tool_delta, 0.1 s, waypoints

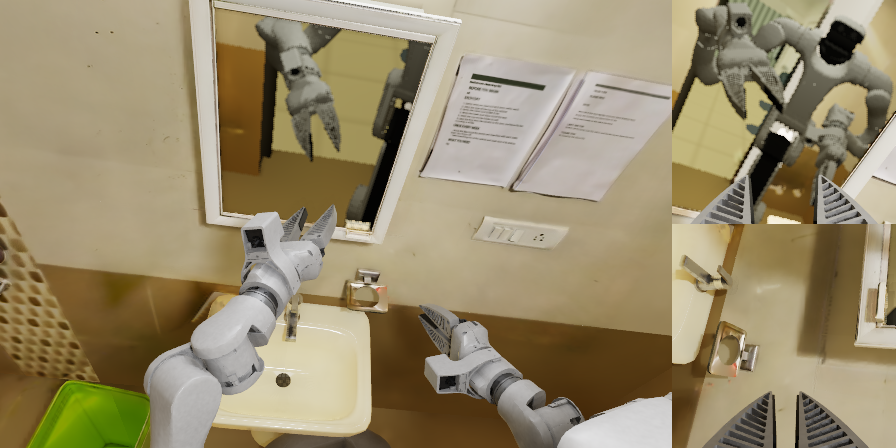R 319 816 491, -28 50 82, -16 -87 47, 17. L 68 636 569, 34 21 92, 85 -48 -21, 49. Camera 1257, 12 75 65, 99 -16 0

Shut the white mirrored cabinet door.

done
